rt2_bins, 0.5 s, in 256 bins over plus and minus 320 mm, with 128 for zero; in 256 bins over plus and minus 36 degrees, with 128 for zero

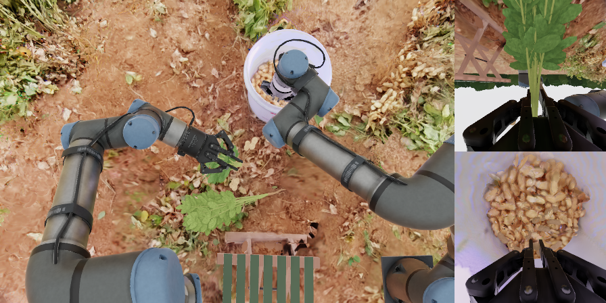R 622 -39 106, 0 0 -100, -38 -92 0, 14. L 369 116 324, -44 -86 -26, 89 -46 0, 20. Camera 270 158 1304, 14 -2 -99, -3 -100 1

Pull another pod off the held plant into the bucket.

0 128 128 128 128 128 128 179 128 128 128 128 128 128 254
